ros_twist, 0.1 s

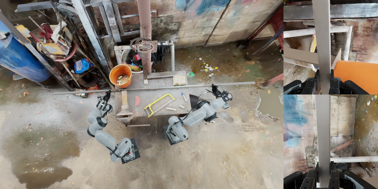R 347 -1012 17, 95 -10 -29, -29 8 -95, 22. L 760 287 16, 75 -58 -31, 29 -12 95, 23. Camera 4 -6 1889, 29 -5 -96, -34 -94 -6

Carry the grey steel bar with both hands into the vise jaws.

right_twist: {linear: {x: 0.000, y: 0.002, z: -0.006}, angular: {x: 0.13, y: 0.36, z: 0.01}}
right_gripper: {position: 0.000}
left_twist: {linear: {x: -0.004, y: 0.003, z: -0.009}, angular: {x: 0.11, y: 0.37, z: -0.01}}
left_gripper: {position: 0.000}
